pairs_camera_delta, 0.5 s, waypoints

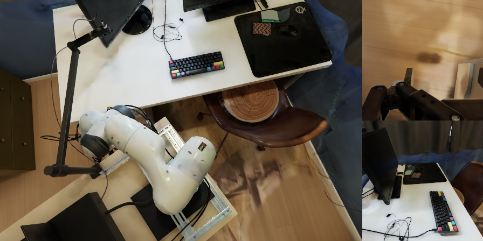R -481 192 1373, -32 42 85, -38 -88 28, 87. Camera 1046, -3 -24 -97

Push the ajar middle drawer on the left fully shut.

position x=+8 y=+6 z=-8 rotation rx=-2.4 ry=+0.5 rz=+1.0 grip=+1
